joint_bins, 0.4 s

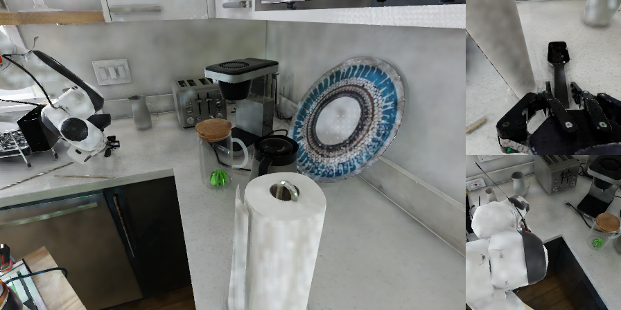R joints 36 15 6 -125 135 164 37, 480 435 23, 42 68 -60, 81 -58 -8, 40. Camera 145 -569 514, 65 56 -51, 64 -76 -2

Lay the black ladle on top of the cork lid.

128 128 128 128 128 128 128 114
